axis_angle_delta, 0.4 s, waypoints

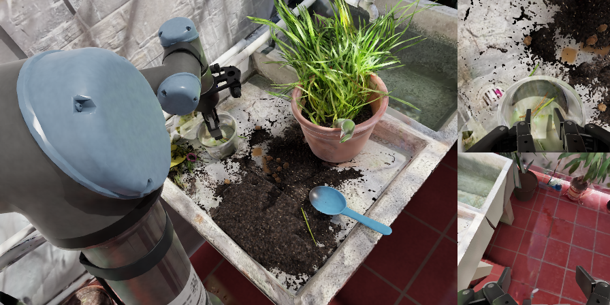R 368 -371 413, 47 -2 -88, -1 -100 2, 88. L 521 426 71, 0 0 -100, -76 -64 0, 34. Camera 80 -2 753, 45 42 -79, 44 -87 -22

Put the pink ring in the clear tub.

left position: -6.6 4.0 3.4; rotation: 0.80 -0.34 -0.50 16.3; gripper: 3.4
